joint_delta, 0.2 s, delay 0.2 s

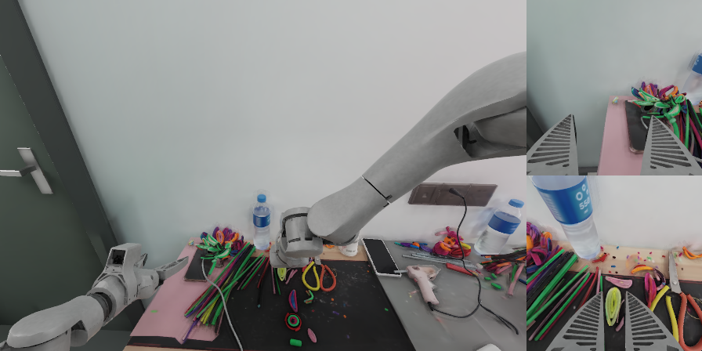R joints 63 -18 -141 -123 157 25 -48, 528 -41 50, 52 2 -86, 4 -100 0, 33. L joints 82 11 -22 -145 -16 53 -13, 499 320 96, 88 -8 -47, -9 -100 0, 119. Base. Camera 41 27 615, 89 0 -46, 0 -100 0

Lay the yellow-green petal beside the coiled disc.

R478513506541511495499501 B500500500
